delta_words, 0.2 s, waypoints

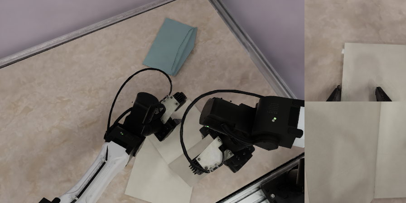R 175 649 123, -16 99 -4, -60 -7 80, 80. L 77 751 242, 66 63 41, 58 -9 -81, 44. Camera 766, 1 93 36, 100 -1 0

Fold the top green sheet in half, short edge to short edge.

R left 13 up 11 away 20 tipaway 4 cw 1 tipleft 3 close 1 L right 1 down 6 near 6 tipnear 2 cw 1 open 1
